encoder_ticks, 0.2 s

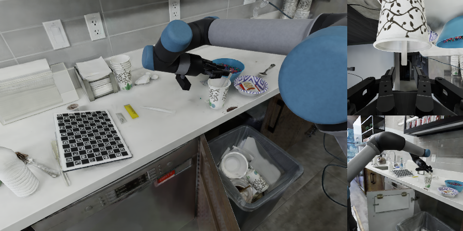R joints -172 -43 53 -52 -150 -39, 679 10 159, -25 -91 -34, 97 -26 0, 34. Camera 179 514 524, 67 -38 -64, -52 -85 -5
87,1553,2646,1455,339,1604,34

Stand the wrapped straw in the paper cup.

88,1556,2640,1460,340,1607,34
